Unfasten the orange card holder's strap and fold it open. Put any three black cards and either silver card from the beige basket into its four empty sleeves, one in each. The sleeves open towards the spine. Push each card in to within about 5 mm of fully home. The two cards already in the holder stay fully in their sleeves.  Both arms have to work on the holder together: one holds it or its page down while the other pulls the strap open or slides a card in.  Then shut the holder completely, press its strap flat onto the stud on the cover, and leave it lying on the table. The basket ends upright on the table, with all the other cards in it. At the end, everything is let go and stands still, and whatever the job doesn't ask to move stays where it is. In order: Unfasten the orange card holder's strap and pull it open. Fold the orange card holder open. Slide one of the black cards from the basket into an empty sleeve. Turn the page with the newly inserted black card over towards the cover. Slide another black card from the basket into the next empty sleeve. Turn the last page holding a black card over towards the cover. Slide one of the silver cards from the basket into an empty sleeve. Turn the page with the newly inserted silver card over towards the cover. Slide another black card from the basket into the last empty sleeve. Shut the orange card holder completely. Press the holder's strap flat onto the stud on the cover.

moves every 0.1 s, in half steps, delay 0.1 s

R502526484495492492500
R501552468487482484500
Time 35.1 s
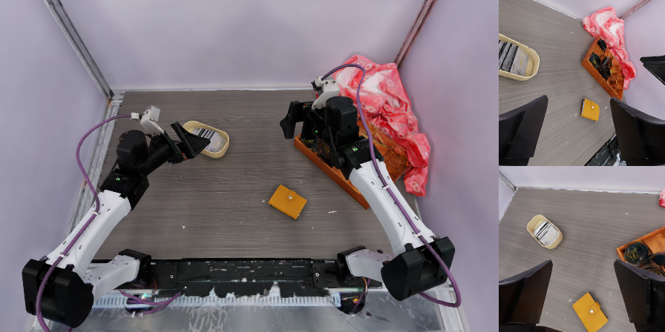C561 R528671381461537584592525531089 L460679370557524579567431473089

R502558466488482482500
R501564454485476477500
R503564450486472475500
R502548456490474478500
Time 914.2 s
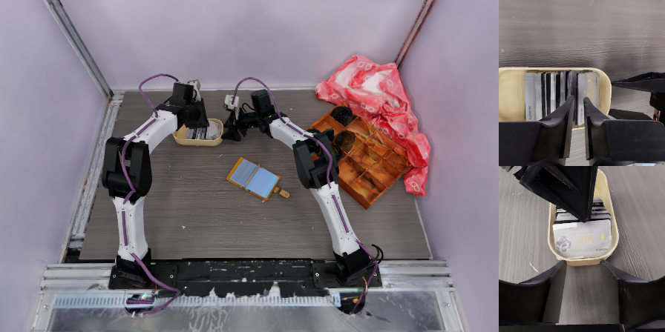C561 R469731416406532511512502599049 L455726420524574563596472496014

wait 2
L500506500
L500510500
L500514500
L500518500
L500518500
L500518500
L500518500
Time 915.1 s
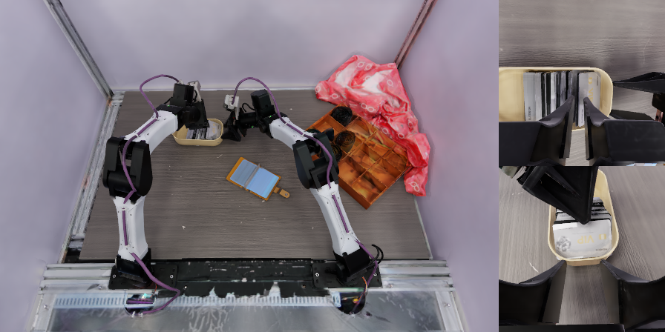C561 R469731416406532511512502599049 L455727420524574563596472496014

L500520500
L500520500
L500518500
L500516500
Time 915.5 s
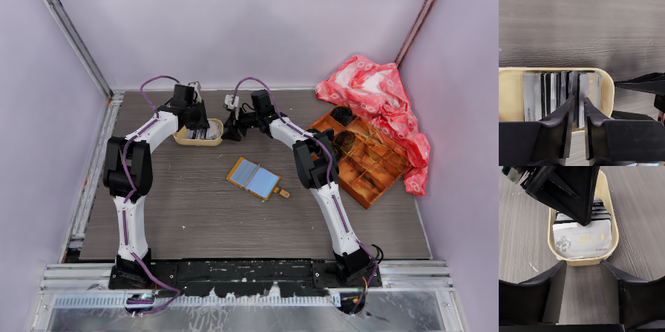C561 R469731416406532511512502599049 L455728420524574563596472496014

L499514498
L499514498
L499514498
L499514498
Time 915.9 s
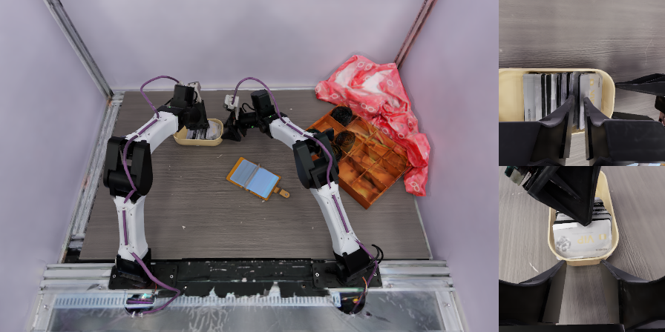C561 R469731416406532511512502599049 L455728421524574563596473496014

L500514496
L498512494
L499512491
L500512488494500502500
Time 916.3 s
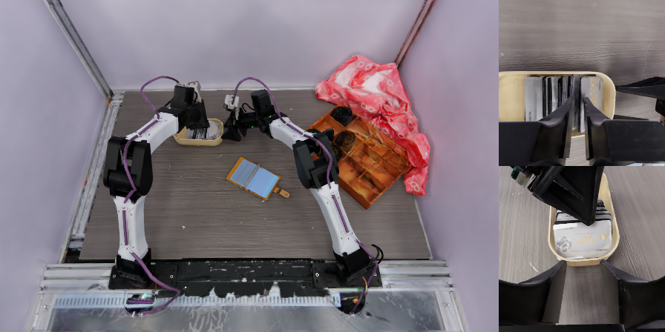C561 R469731416406532511512502599049 L455728422524572565596473496014

L500512488494500502500
L500512488494500502500
L500512488494500502500
L500512488494500502500
L502512489494500506500
L503510491494500513500
L508510490495500518500
L513508491495502522500
L516508492496502519500
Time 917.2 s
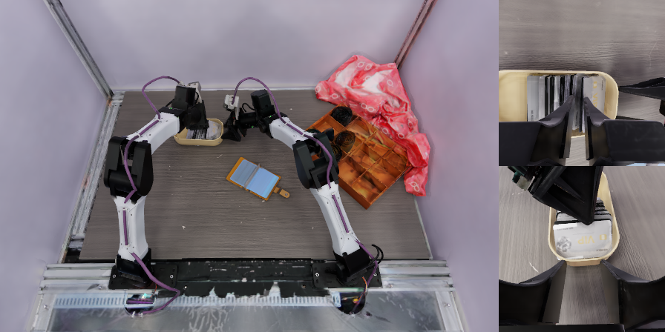C561 R469731416406532511512502599049 L454729421518573565598478497014

L519508492495504515500
L517508494497504509500
L517506494496504505500
L517506494497504502500
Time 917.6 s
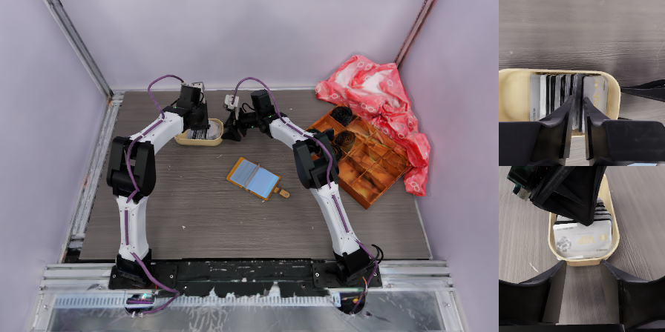C561 R469731416406532511512502599049 L454729421513574566599484497014

L517506494496504500500
L517506494496506500500
L517506494496506500500
L517506494494504499500
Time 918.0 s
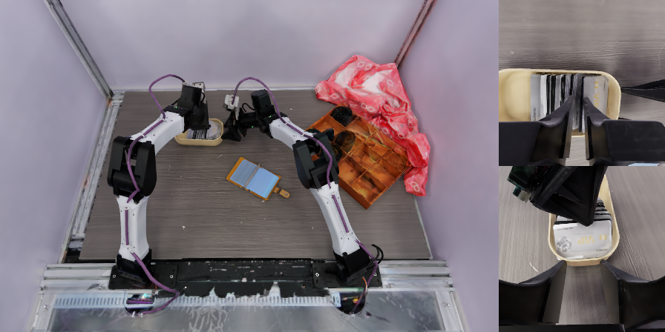C561 R469731416406532511512502599049 L454729421512575565599486497014

L516506495
L516506495
L514506496
L514506496
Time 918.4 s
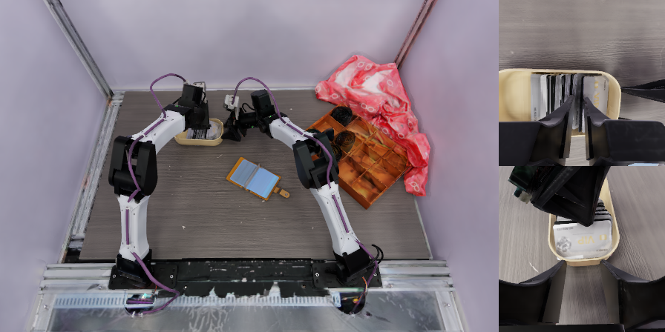C561 R469731416406532511512502599049 L454729421512576564599487497014

L514504496
L514504496
L513504494
L511506495
L511504495
L511504495
L511504495
L511504495
L511504495
L511504495
L508502495
L504498495
L504494495499502498500
L503490493500502500500
L503488493
L503486493
L504486495
L504486495
L504486495
L502486496
L502486496
L503486498
L503486498
L503486498
L502488499
L502488499
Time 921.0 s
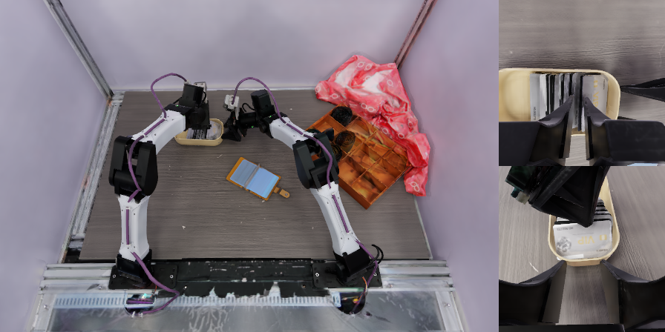C561 R469731416406532511512502599049 L455729421512576564599487496014

L502488499
L500488500
L498490501
L495494503
L494494506
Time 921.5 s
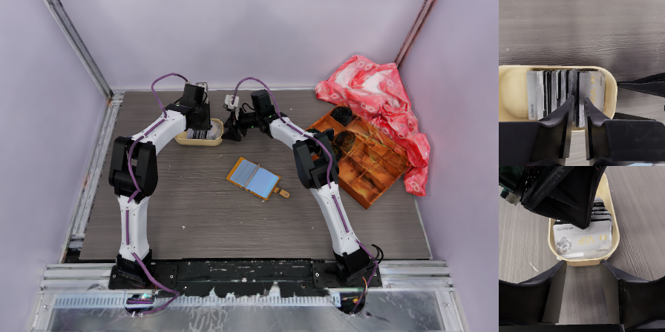C561 R469731416406532511512502599049 L456728420513577563599487495014

L493494507
L494494506
L494494506
L494496506
L494496506
L494494506
L498498504
L499502503
L500506500
L500508500
L500510500
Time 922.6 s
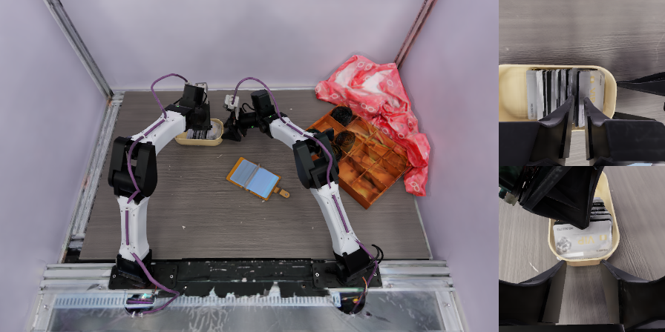C561 R469731416406532511512502599049 L456728419513576564599486495014

L500514500
L500514500
L500512500
L500514500
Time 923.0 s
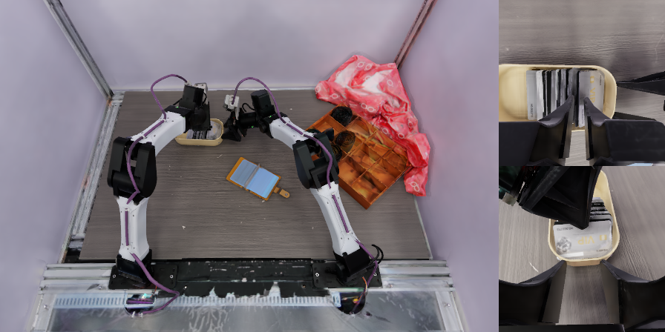C561 R469731416406532511512502599049 L456728419514575564599486495014

L500514500
L500512500
L500512500
L500512500
L500512500
L500512500
L500512500
L500512500
L500512500
L500512500
R504494502498500501500 L500506500
R509490503496500500500 L500500500
R509482503 L500494500
R506474501494500499500 L498488501
R504466500 L496484505497500488500
R506458501495500496500 L493478507497500473500
R504454502 L491478508496500460500
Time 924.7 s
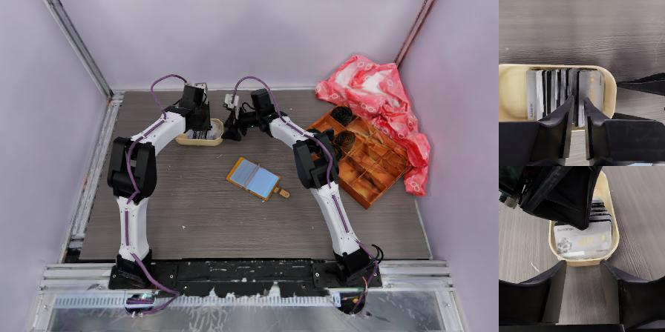C561 R469730415406533510512504599049 L456728419515575564599484496014

R503448501500500496500 L487478509496502453500
R503456501 L485480507498502449500
R505470497 L484480508500502448500
R491472497 L484480508501500450500
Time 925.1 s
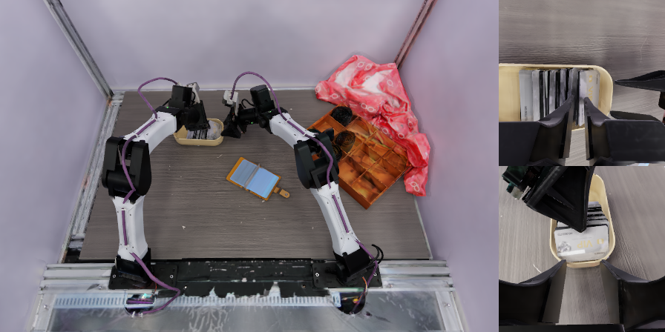C561 R469728416407535511513505599049 L455728419532572561592461497014

R478470500501498497500 L485480510501500450500
R468470502 L485482510502500451500
R460482500 L485482510503500450500
R457520489492496495500 L485482510503500453500
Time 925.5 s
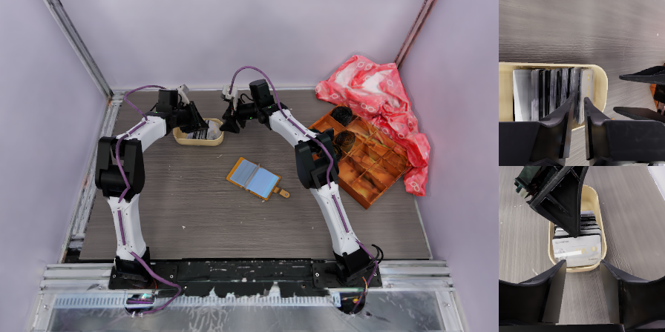C561 R467718419406532514514498599049 L454728419548564560580440500014

R462552482485498491500 L488484510503500457500
R472566482482498490500 L488484515505500463500
R485560484482500490500 L489484519507500474500
R486544490486500493500 L486486523509500485500
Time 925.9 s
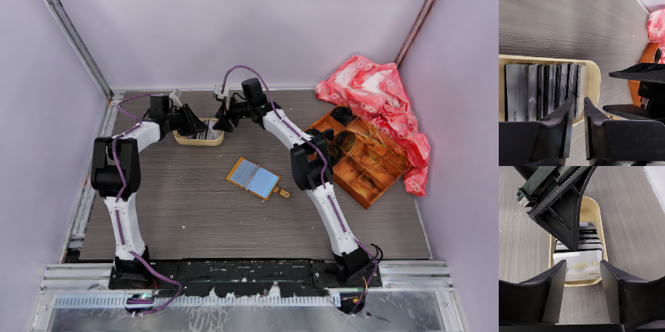C561 R462722418406533512512499599049 L455727417560555559567425502014

R485534491488500493500 L485488524510500493500
R480534491490500495500 L480488525511498498500
R477540486488500493500 L479490526512498500500
R482544483487498494500 L477490527511496502500
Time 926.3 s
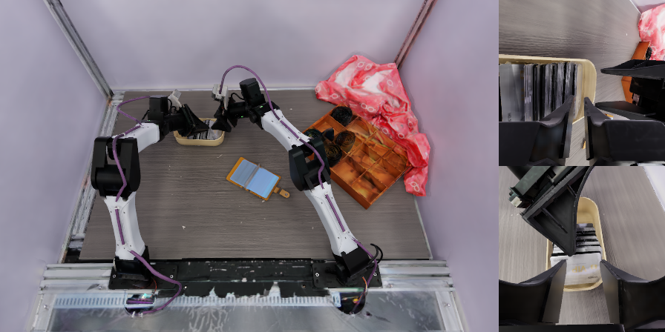C561 R460721419407534513513499599049 L456727417562553558564423502014

R489542486487498494500 L480490525511498502500
R494536487487498494500 L483492521509496503500
R497532488490500495500 L486490519508498502500
R497530488490500495500 L491488515507498503500
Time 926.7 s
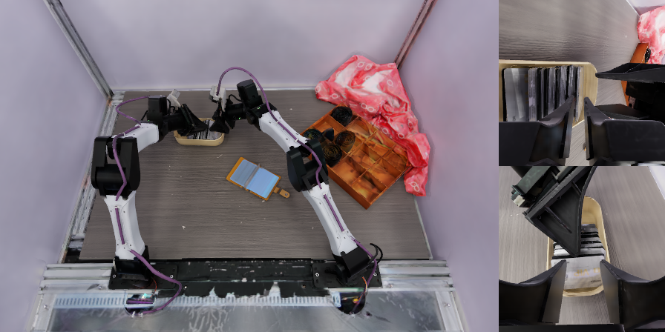C561 R459723419407534512513499599049 L454727419562552559563423501014

R497532488490500495500 L496486512507500503500
R499530487490498495500 L497490507
R497528488491498497500 L498496501
R497520492493498497500
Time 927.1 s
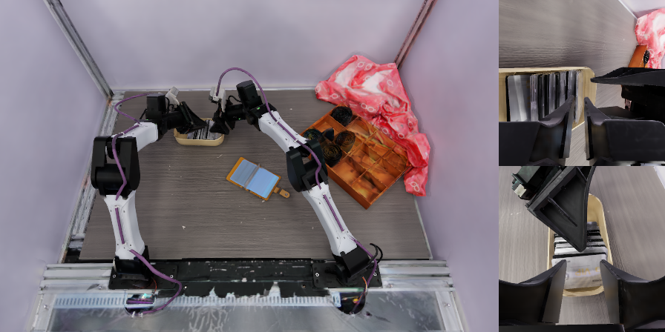C561 R459726418408537511513503599049 L454726420562550560564423499014

R498504497
R498488501
R499482503
R499484503
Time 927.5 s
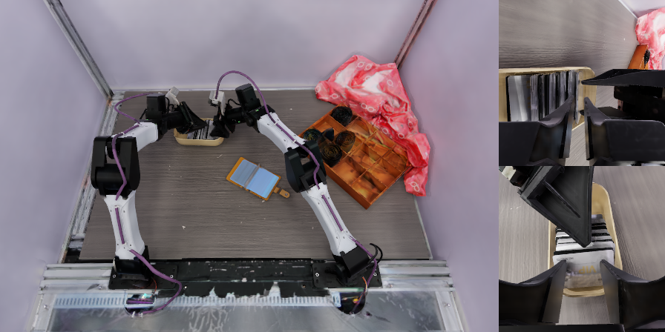C561 R459728417408538510513505599049 L454726420562550560564423498014

R499488503
R498488501
R499488503
R500492500
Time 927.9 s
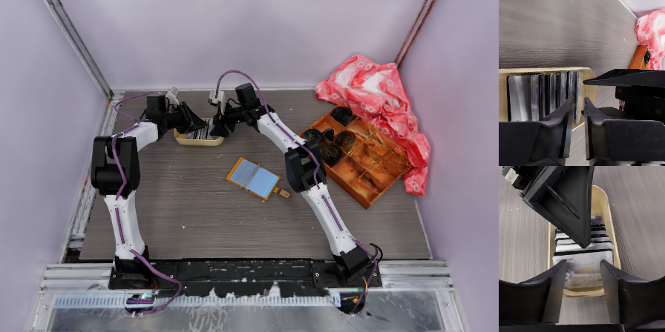C561 R459728417408538510513505599049 L454726420562551560564423499014

R500492500
R500492500
R500492500
R500496500 L499502498
R502498499 L499504498
R503502501 L499508498
R504506500 L499508498
R504508500 L498510501
R504512500 L498510501
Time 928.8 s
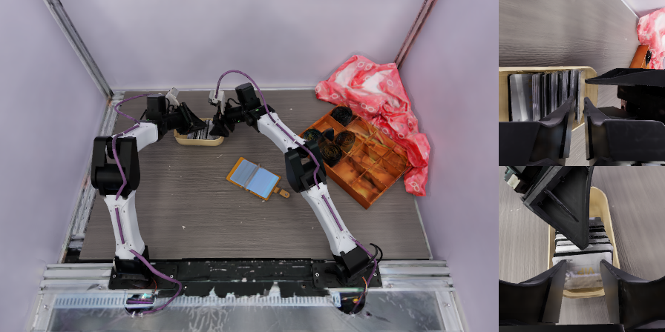C561 R459728417408537510512504599049 L454727420562551560564423499014

R504506500 L499508503
R504504500 L498508501
R504504500 L498508501
R504502500 L498508501
